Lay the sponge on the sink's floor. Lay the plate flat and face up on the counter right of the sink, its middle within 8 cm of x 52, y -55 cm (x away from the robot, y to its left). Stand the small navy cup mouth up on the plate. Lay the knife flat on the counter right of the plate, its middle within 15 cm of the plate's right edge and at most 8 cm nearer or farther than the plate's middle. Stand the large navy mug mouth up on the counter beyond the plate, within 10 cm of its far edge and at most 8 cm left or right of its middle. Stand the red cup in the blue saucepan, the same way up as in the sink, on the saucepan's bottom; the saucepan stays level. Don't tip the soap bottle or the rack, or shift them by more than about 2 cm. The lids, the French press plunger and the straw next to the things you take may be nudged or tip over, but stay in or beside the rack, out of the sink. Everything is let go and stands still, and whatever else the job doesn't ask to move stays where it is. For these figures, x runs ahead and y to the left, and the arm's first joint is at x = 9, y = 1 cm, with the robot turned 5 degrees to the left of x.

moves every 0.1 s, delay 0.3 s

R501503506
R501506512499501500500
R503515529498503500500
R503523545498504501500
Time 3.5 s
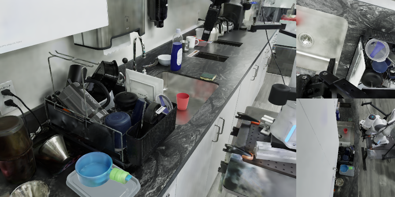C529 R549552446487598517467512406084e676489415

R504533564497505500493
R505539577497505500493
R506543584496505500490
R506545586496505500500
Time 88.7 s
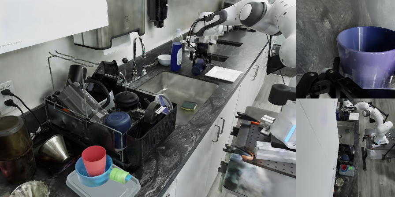C529 R584650619496600493585500448072e625549515

hold
R502493501502501499490
R503487500503501498490
R509476498509501495490
R515467495514500491490
R527462489522500485490
R535460482528500481490
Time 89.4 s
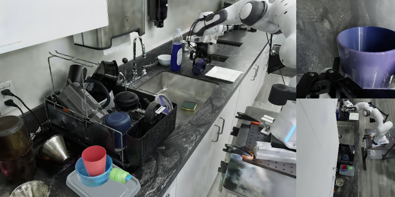C529 R584649619497600495585500447072e625546514

R540466474531500478490
R540479460530499477490
R534495452526499479490
R526498457525498482490
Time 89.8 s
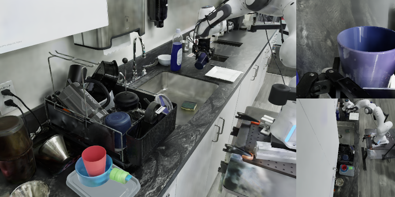C529 R591637625510597521584503446072e625528509

R518494470524497486490
R513490480523497487490
R510490486523497487490
R509491490523496487490
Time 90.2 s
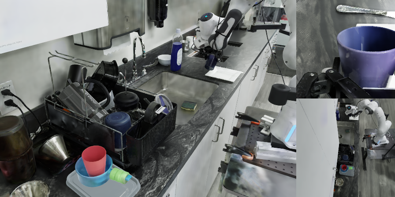C529 R606634615534580549583498445072e615512497

R509494492526496486490
R512496494528496483490
R513499496529496481490
R511501499530495481490
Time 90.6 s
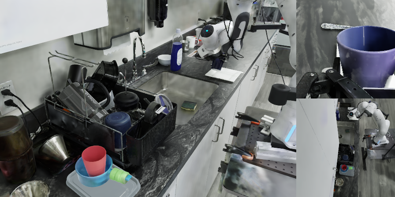C529 R614632609544562565583500444072e604510491

R506503502527494483490
R501504505523494485490
R494509509517493489490
R489513512512493492490
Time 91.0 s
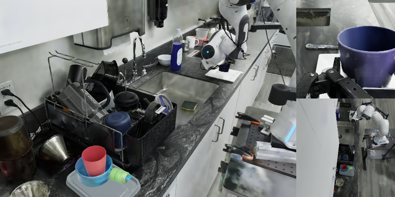C529 R624631604554534577582500442072e594514487

R485515514508493494490
R482515516505493496490
R479515517504493497490
R478515516504493497490
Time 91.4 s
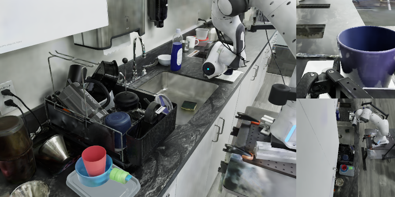C529 R628635602557521580581500442072e588522487

R478512515503493498490
R479510514503493498490
R479507514503494498514
R479505514503494498512
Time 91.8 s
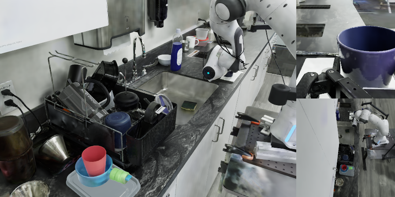C529 R628638603556519580582500443072e586525487

R479505514503494498512
R479507512502494498506
R482509509501494499500
R488510506500496499500
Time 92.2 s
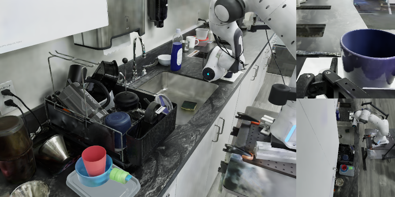C529 R627637604556518581582500443084e586526488

R495508504
R499504502
R501501501
R502499500
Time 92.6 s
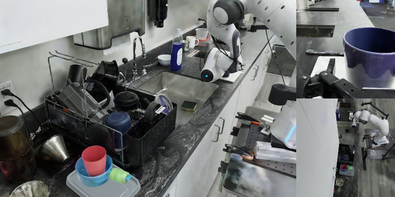C529 R622639606552516584585499447084e585528488

R502499500
R502499499
R501499498
R501499498
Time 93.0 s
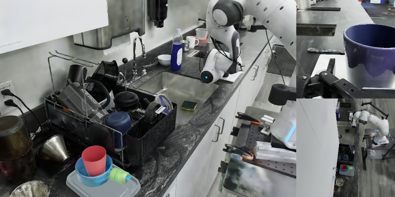C529 R622640606552516584585499448084e585530488

R500499498
R500499498
R500498498
R500498498
R501498498
R501499498
R501500498
R501500498
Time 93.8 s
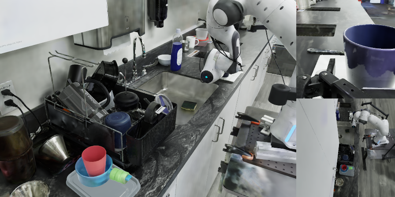C529 R622640607552516584585500447084e585529489

R501500498
hold
hold
hold
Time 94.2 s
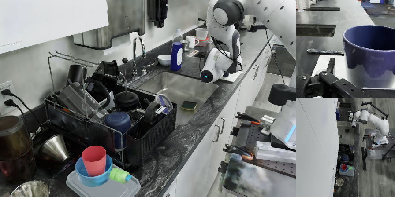C529 R622639606552516584585500447084e585529489

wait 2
R496500495
R493498490
R486495479
R481491469
R474483458502502500500
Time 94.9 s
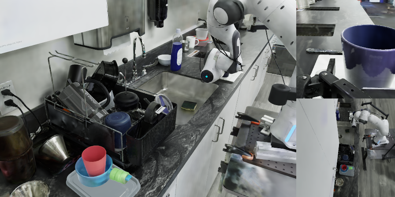C529 R622640605552517584585500447084e585528488

R470476451503504501500
R464466444504508505500
R461458439504511508500
R459451436504513510500
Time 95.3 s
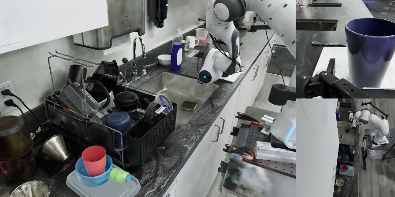C529 R616639598551519584585501448084e585524484

R459448434504515511500
R461448433503515511500
R462449432503516512500
R463452432503516512500
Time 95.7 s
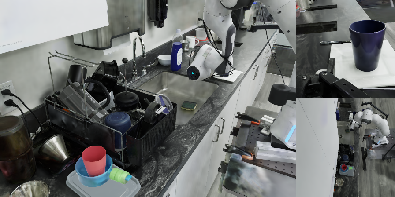C529 R601630583556522580580511441084e584512473

R463455432503517513500
R463459432503518514500
R462462432502519516500
R461465433503520517500
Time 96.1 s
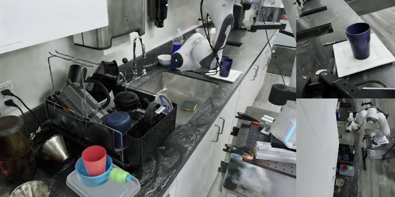C529 R586615564563528572569524431084e590500462

R459467434504522519500
R458472434505524521500
R457476434505525522500
R457480434505526523492
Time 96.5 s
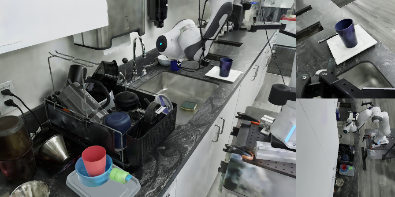C529 R570601542568541561548537421084e597491453

R457483434505527524492
R457486434505528525488
R458489435505529526494
R459492435504530527489
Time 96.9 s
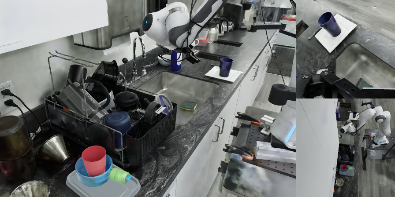C529 R558594526567555549523547415079e601488449

R460494435504530527494
R460496436504530527491
R459499436504530529495
R459501437504530529491
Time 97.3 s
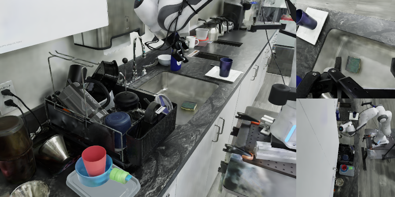C529 R544589508559573535486552416066e604486446

R460502436503530530495
R462503435503530530491
R464503435502530529495
R466503434502530529491
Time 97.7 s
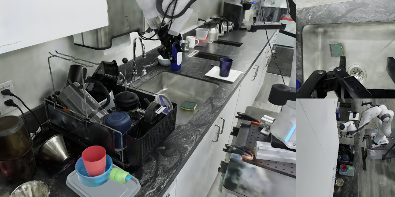C529 R528585490538589524445543429053e611483442

R466503434501530529495
R465507433500530529486
R463511433500530528490
R460521434499528523492
